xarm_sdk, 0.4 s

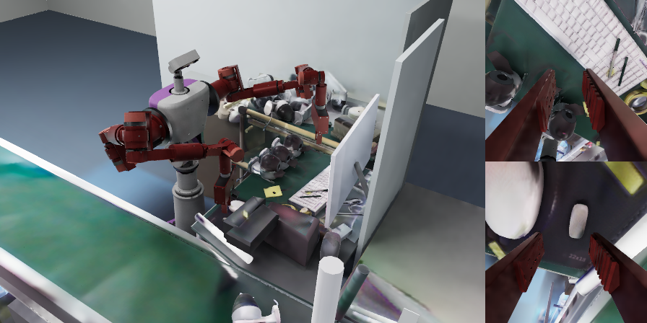R 390 -205 71, 0 0 -100, 33 -94 0, 43. L 562 260 213, 4 3 -100, 59 -81 0, 24. Camera 1208 -1304 1229, -46 69 -56, 83 56 0
right.set_servo_cartesian([389.9, -204.9, 70.8, 179.8, -0.1, 19.1])
right.set_gripper_position(395)
left.set_servo_cartesian([562.1, 260.1, 213.0, -180.0, -2.9, 36.3])
left.set_gripper_position(221)

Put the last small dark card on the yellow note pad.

right.set_servo_cartesian([361.4, -174.5, 68.9, 179.7, 0.3, 43.1])
right.set_gripper_position(393)
left.set_servo_cartesian([562.4, 258.7, 211.3, -180.1, -2.7, 36.3])
left.set_gripper_position(227)
